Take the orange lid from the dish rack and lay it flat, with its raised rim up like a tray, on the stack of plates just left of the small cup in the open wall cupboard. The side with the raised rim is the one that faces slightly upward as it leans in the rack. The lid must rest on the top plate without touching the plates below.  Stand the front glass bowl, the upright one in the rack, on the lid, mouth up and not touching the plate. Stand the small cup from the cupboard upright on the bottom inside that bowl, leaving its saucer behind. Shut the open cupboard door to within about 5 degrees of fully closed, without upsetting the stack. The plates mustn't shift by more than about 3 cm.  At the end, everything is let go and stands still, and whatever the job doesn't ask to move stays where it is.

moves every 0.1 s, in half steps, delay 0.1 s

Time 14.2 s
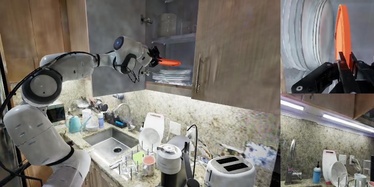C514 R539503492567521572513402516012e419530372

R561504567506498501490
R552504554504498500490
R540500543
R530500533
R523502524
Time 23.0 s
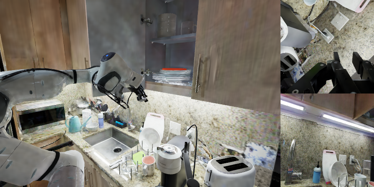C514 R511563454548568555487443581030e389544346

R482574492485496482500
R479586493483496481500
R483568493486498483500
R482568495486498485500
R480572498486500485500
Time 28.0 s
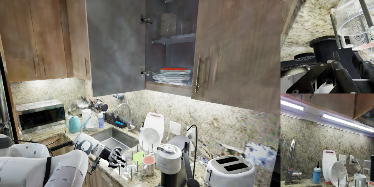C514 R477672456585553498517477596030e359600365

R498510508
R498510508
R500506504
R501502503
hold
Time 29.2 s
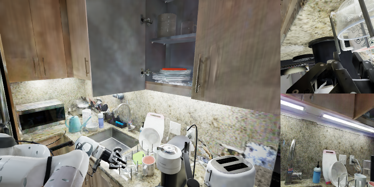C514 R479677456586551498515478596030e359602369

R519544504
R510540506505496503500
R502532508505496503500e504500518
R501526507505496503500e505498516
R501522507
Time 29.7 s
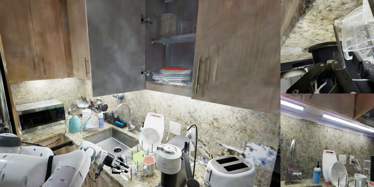C514 R482684456586550499514478597030e360604373

R499522506
R500522504
R500522504
R502522505
R501516507
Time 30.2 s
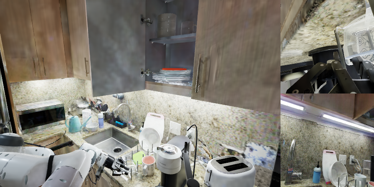C514 R483687456586551500514478597030e360604375

R501508507
R500504509
R499502506
R499502506
R499502506e502492505
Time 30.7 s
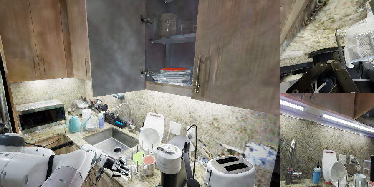C514 R483689456586551500514478597030e360605376

R500502504
hold
hold
hold
R497500498
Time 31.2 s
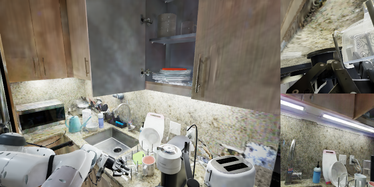C514 R483689457586551501513476596030e361605377

R495500497
R496500495
R497500496
R497500496
hold
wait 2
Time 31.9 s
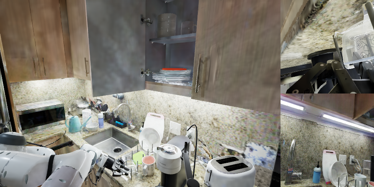C514 R482689457586552501513476596030e361604377

hold
R502498501498500499470
R500498500498500499470
R500498500500500500473
R499498502500502500484
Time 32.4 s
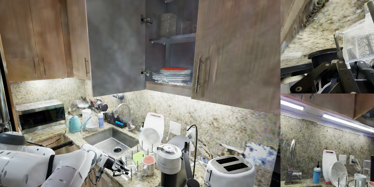C514 R483689457586551501513477596012e361604377

R499500502500500500491
R499500502500500500491
R499500502500500500491
Re503490506
R498454503e500468491
R499408502
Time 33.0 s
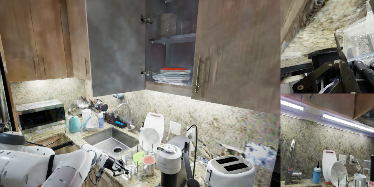C514 R483689457586551501513477597009e361602376

R500366500
R498340495
R505332491
R515338486496496503491
R538352482494488503492
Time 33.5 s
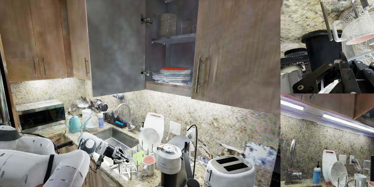C514 R484665459586550502513474596008e361593371

R556360481495484502492
R568364485495478502492
R570364489496472500491
R565360491497468501492
R559360492496466503492
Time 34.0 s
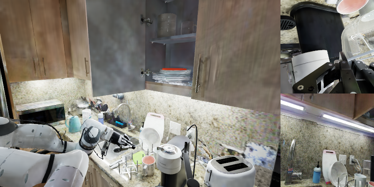C514 R495639457586550509504476597008e363581368

R550360493496464503492
R544360495498462503492
R538360498498462503492
R535358499499462502492
R532356504499464502492
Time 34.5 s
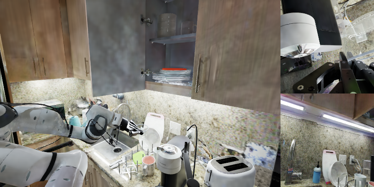C514 R508610455582551526484476596008e372563363

R530352508500464500492
R527346513498466499492
R524340518499468497492
R522334522501470498492
R520334521498474499492
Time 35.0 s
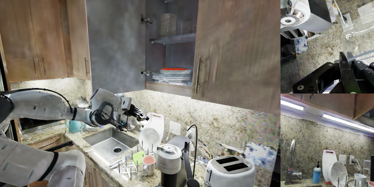C514 R516584454576551540468476592008e382550353

R519330520498474499492e548460463
R518328521498476499492
R515326522499478497492
R513326526502480497492
R509324528503482495492
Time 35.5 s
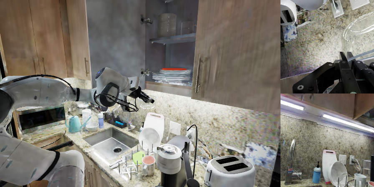C514 R523557454572550547460476588008e390543349

R508322527501484494492
R505320528502486492492
R505318528503488490492
R505316528504492489492
R506316526505494487492
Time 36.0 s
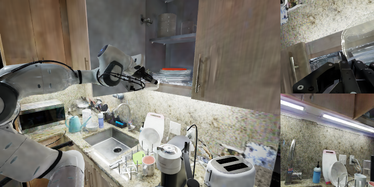C514 R527529456572546552455475586008e397538350

R504316525505496487492
R497360521503496490492
R496360523505496491492
R500358532506496490492
R507342541507498488492
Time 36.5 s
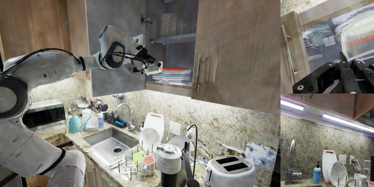C514 R531508458575540552454474585008e403535355

R522354563506498490492
R536372582507498492492e602464555
R546408594505496496492e610468553
R550436599505496498492
R536450582505494498492
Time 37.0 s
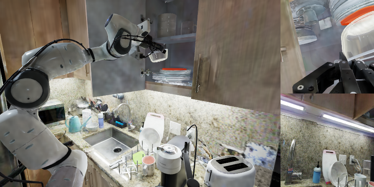C514 R541491468578535551454476586008e417530363

R533458580505494498492
R527460582505494498492
R514458572506494497492
R518462579506494497492
R521466581506494497492
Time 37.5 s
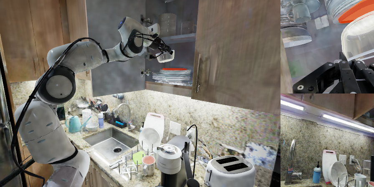C514 R551492478578536551455476586008e432528369

R510464568506494497492
R512468569507492499492
R516470569507494499492
R516476573505494498492
R517482576506492501492
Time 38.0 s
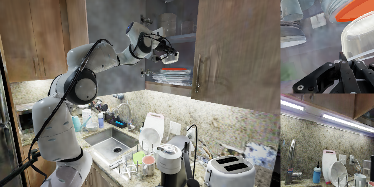C514 R560494488579535550455477586008e447528372

R504476558508492502492
R502474554508492502492
R494474552506492501492
R486476554506494501492
R475474545506492501492
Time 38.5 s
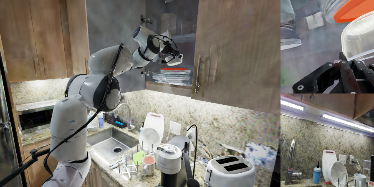C514 R569498495579534551455476586008e463532373

R475472541504494500492
R474468534503494499492
R472466533
R472468533
R473468531
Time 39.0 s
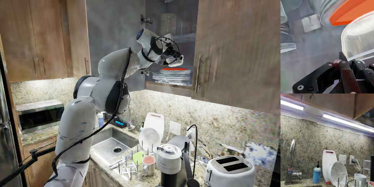C514 R572500500578535552454475585008e469535376

R474468529
R473468528
R468466524
R466464520
R462460515
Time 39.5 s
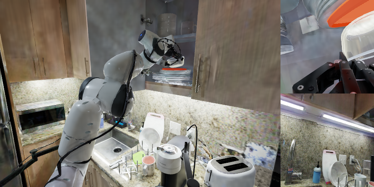C514 R574501503577535553453475585008e473537379

R461460512
R459460511
R458460513
R464466512
R475476504
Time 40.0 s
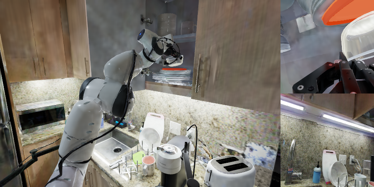C514 R571498504577534554452474584008e473537379

R489488499
R501498494
R505504496
R504504497
R500504500
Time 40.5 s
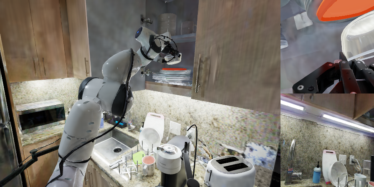C514 R570496504577533554452474584008e472537380

R497504501
R496504503
R496504503
R497502501
hold
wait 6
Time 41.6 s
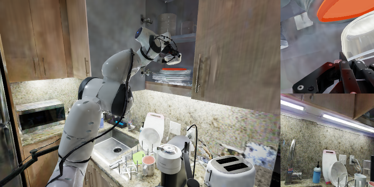C514 R569496504577533554452475584008e472537380

hold
hold
hold
hold
hold
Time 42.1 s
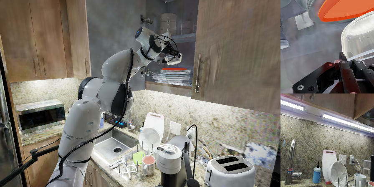C514 R569496504577534554452475584008e472537380

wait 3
R502516501496502511492
R503530502492504523492
R505540503488504530492
R506538510490502531492
R510536515492500527492
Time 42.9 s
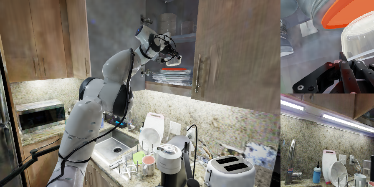C514 R569500503576542550457475587008e472538382

R514530515495498520492
R515530513496498516492
R515528511496500511492
R514528508497500510492
R509528508497502510492
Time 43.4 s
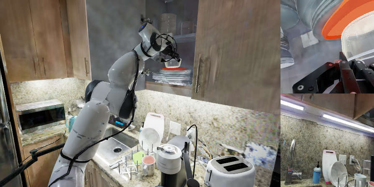C514 R569504504571551549458474587008e475542388

R508528507495502509492
R506522506496502507492
R506516506
R506512506
R505510503
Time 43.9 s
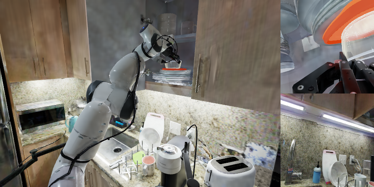C514 R570507505569553549459474587008e476543389

R505510503
R504506505
R504506505
R505506503
R503504502
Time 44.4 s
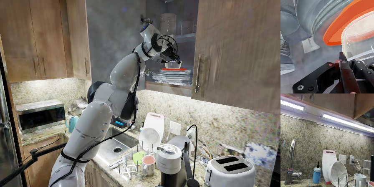C514 R570507505568555548460473587008e476544391

R503504499
R504504497
R502504497
R502504497
R502504497
R502504497
R501504498
R501504498
R501504498
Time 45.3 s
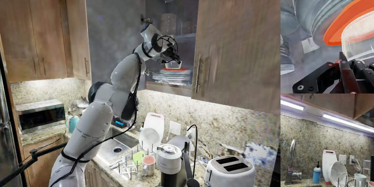C514 R570507505569554548460474588008e477544392

hold
R501504498500500500520
R499502497500500500520
R489474487502500497519
R474440476507500492510
R485432453501496487500
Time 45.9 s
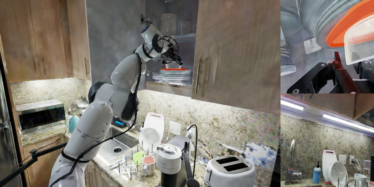C514 R571508504569555547460475588028e477544390

R502440435493494484500
R514462434488494484500
R530488434482492483500
R538508441478490483500
R538516445477490485500
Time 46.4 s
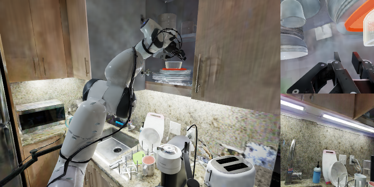C514 R575501492574551544458485589028e474539383

R538532457475490484500
R536542469475490484500
R530546480478490483500
R515530490485492487500
R510524494488492489500
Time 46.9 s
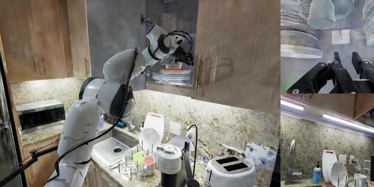C514 R586512484577552537454506588028e474536376

R506516497490494490500
R505512498491494491500
R507506499492494489500
R507500499494494490500
R507494499495496488500
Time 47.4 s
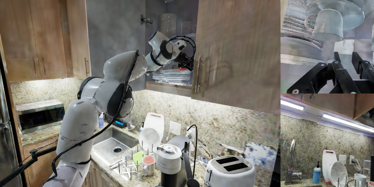C514 R589519483577553535452512587028e473536374

R505490498497496489500
R504488500497496489500
R503488499497496489500
R503486499497496489500
R500482500499498490500
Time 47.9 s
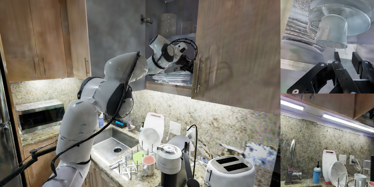C514 R591522483578552534451517586028e473535373

R497476501499498493500
R496472503501498494500
R494470503504498493500
R494470503504498493500
R494470503503498495500
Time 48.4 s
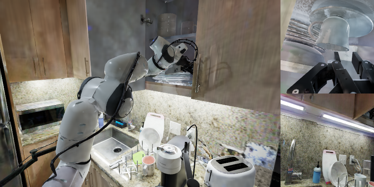C514 R591523482579552534451519585028e473535373

R494476503
R495484504
R499492506
R501498507
R502500505
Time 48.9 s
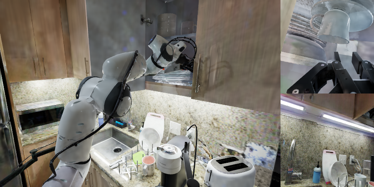C514 R590520482580549534452520585028e472535373

R503500504
R503500504
R503500504
R502502505
R502502505
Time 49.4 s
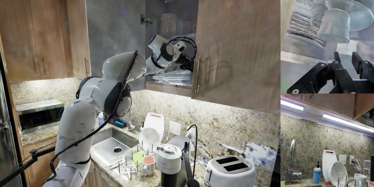C514 R590519482580549534452519585028e472535373

R501504503
hold
hold
hold
hold
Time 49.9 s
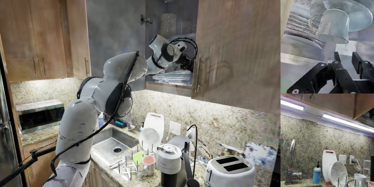C514 R591520483579550535451519585028e473535373

hold
R500510500
R503518499
R504526500
R504528500
R505528498
R506526497
R506526494
R506526494
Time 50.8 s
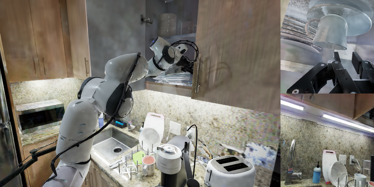C514 R592523484579550535450519585028e473535373

R504520493
R502516492
R500510491
R500508491
R500506491
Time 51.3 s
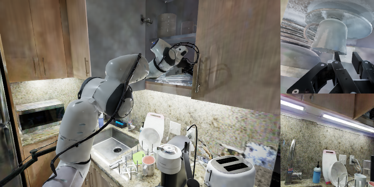C514 R592526484578551536449519584028e473535373

R500506491
R499506490
R498504492
R495500493
R496498495
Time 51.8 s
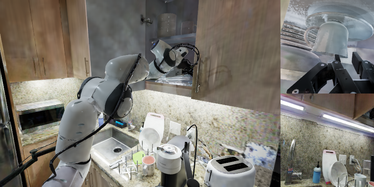C514 R592527483579550536450518585028e473535372

R497496496
hold
hold
hold
hold
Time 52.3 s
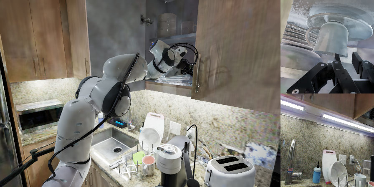C514 R592526483580550535451519585028e471534372

hold
hold
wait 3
R501500503500498500472
R501500503500498500472
R501500503500498500475
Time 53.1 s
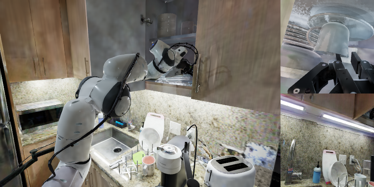C514 R592526483580549534451519585014e472534372

R501500503500498500486
R501500503500498500494
R501500503500498500494
R501500503500500500494
hold
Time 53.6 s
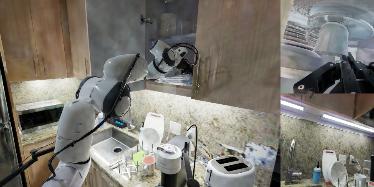C514 R592526483580549535451519585006e472535372

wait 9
R494464499
R488426498
R480388498503492495494
R477364501504484489494
R474358506508474482494
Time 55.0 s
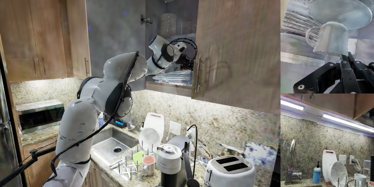C514 R590514484581545537450518585006e472535373

R472360509510466478495
R459372528511462476495
R450384541511462476495
R439418555508466482495
R431446566507470488495
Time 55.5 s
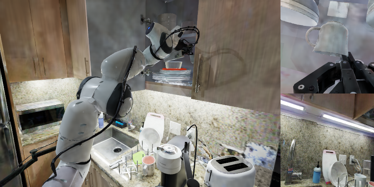C514 R583491489577532555438520576006e472535374

R440468558505476491495
R438480561501478494494
R436486565501480494495
R445488556500482496495
R442486559500482496495
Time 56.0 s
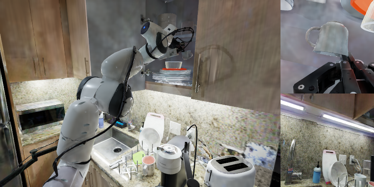C514 R572488499572529563431519570006e472536376

R441484561501482494495
R450484552501486494495
R452490553499488493495
R458494550498490495495
R463496546498492495495
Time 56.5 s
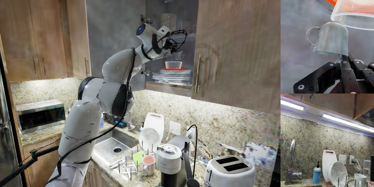C514 R562488510566528570425519564006e472537379

R475496532499494497495
R482498524
R487500518
R488502516497502498495
R488502514
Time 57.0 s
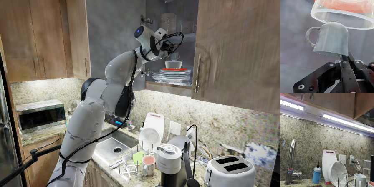C514 R557490518563528572423520560006e473538383

R489500512
R491498509
R492498507497504501495
R492498507
R494494503
